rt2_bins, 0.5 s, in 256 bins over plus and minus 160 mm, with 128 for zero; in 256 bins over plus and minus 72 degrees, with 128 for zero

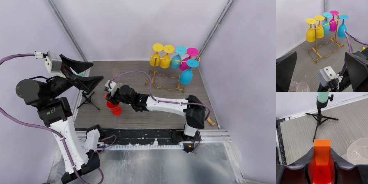R 202 214 247, 35 91 -24, 93 -36 0, 25. L 188 202 511, 61 -78 12, -79 -61 0, 86. Camera -112 13 855, 49 2 -87, 0 -100 -3

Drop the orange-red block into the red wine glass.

0 127 123 103 123 130 128 255 128 128 128 128 128 128 0
